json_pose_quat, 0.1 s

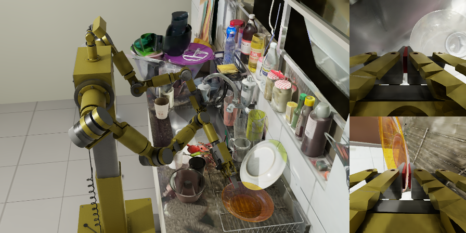R 602 -442 246, 29 -74 -60, -25 55 -80, 4. L 629 306 94, 36 -22 -91, -55 -83 -1, 0. Camera 160 -1614 1462, 11 82 -56, 99 -14 0
{"right": {"position": [0.602, -0.442, 0.246], "rotation": [0.077, -0.182, 0.876, -0.440], "gripper": 0.004}, "left": {"position": [0.629, 0.306, 0.094], "rotation": [0.055, 0.935, -0.283, 0.208], "gripper": 0.000}}

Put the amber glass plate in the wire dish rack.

{"right": {"position": [0.602, -0.442, 0.245], "gripper": 0.000}, "left": {"rotation": [0.055, 0.934, -0.284, 0.209]}}
